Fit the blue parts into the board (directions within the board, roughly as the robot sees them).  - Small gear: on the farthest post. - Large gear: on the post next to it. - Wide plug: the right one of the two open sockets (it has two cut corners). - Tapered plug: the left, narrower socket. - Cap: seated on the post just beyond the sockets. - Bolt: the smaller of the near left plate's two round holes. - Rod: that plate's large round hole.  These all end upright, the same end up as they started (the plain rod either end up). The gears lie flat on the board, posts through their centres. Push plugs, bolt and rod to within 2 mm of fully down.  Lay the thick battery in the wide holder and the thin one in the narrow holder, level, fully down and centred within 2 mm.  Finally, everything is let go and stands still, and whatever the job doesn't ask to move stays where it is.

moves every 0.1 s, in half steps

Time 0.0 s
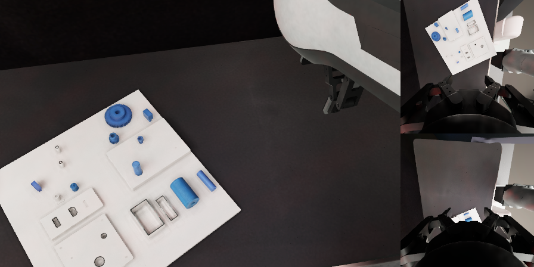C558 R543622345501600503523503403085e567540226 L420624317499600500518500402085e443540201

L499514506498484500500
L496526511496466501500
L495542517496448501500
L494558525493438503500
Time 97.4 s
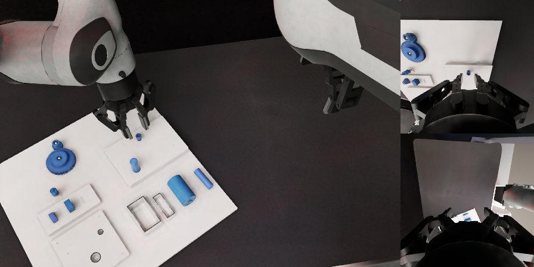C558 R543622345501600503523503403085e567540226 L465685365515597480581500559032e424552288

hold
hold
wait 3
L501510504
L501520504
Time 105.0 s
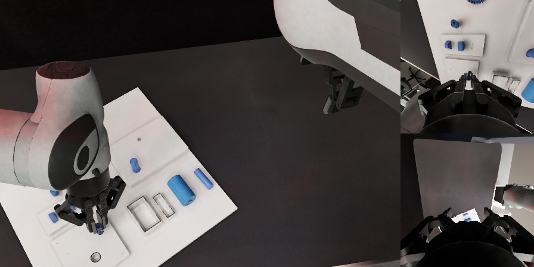C558 R543622345501600503523503403085e567540226 L451687314497595468579522557011e437536261

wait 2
L498496500
L498496498
L498496498
L498496498
L498496498
L498496498
L498496498
L498496498
L496502497
L496510499
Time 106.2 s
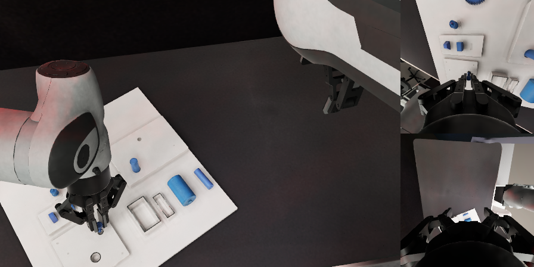C558 R543622345501600503523503403085e567540226 L451687315497595468579522557011e436536262

L496512497
L498514498
L500514498
L503514496
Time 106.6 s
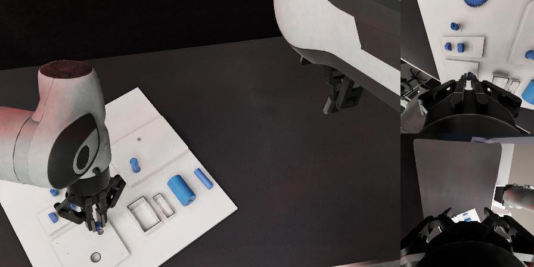C558 R543622345501600503523503403085e567540226 L450687315496595468579523557011e436536262

L506514499
L508514499
L510514502
L512514502
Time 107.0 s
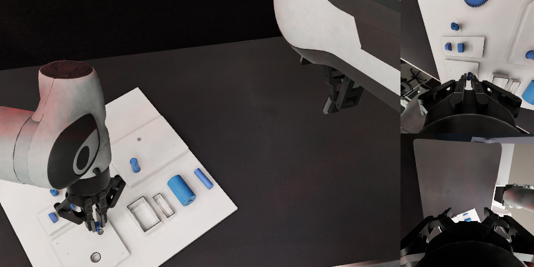C558 R543622345501600503523503403085e567540226 L450687315495595468579523557011e436536262

L512514502
L513514504
L513514504
L513512504
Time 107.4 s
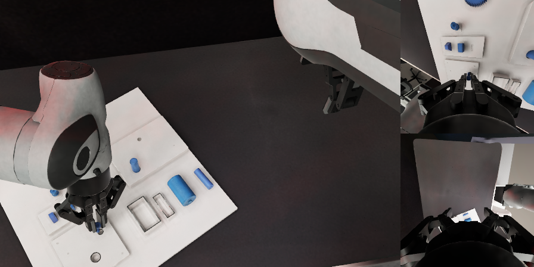C558 R543622345501600503523503403085e567540226 L450688315495595468579523557011e436536263

L513512504
L513512504
L511510504
L508508503
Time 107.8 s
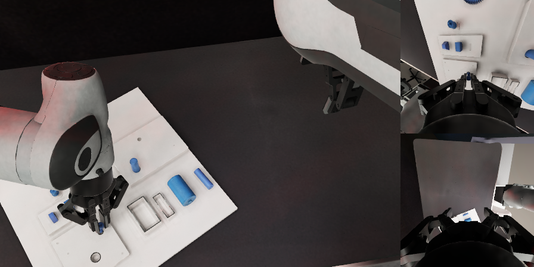C558 R543622345501600503523503403085e567540226 L451689315496595468579523557011e435536264

L504506503
L501502504
L503500505
L503498505
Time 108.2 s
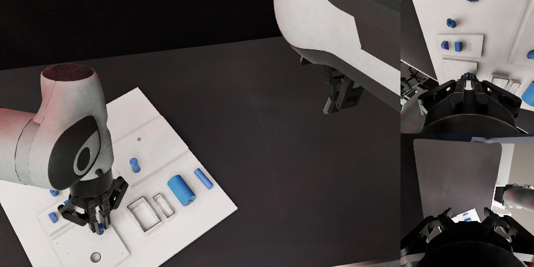C558 R543622345501600503523503403085e567540226 L451689315497594467579522557011e434537265

L503498505
L503498505
L503498505
L503498505
L503498505
L503498505
L498498500505500495490
L491498494510500490490
L491498492513498484490
L488500488516498480490
